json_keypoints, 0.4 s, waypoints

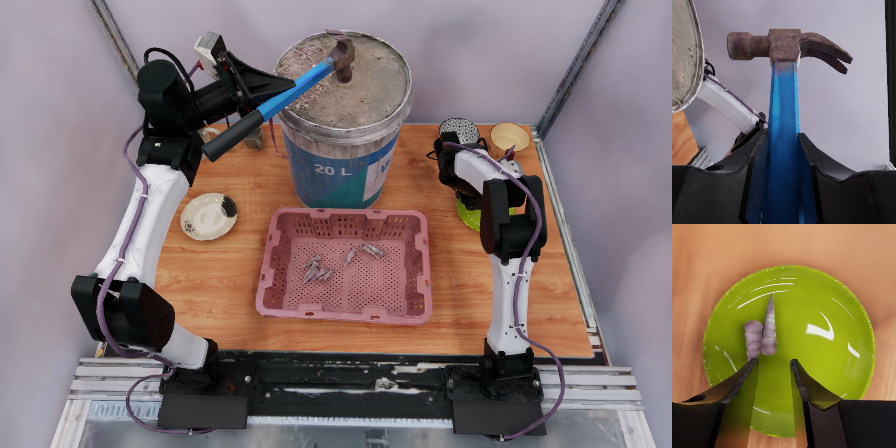R 451 -348 42, 15 -75 -65, -99 -17 -3, 27. L 370 105 490, 50 -86 10, -21 0 98, 25. Camera -175 5 968, 51 3 -86, 2 -100 -2
{"right": {"points": [433.6, -258.2, 119.2, 474.3, -344.2, 42.3, 428.0, -352.1, 41.1]}, "left": {"points": [310.9, 208.3, 478.2, 365.9, 104.8, 512.2, 375.1, 104.9, 468.6]}}

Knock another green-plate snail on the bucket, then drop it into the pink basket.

{"right": {"points": [432.2, -254.5, 99.5, 470.5, -340.4, 21.4, 424.9, -348.6, 21.8]}, "left": {"points": [310.9, 208.3, 478.1, 368.4, 104.8, 500.1, 372.5, 104.9, 480.5]}}
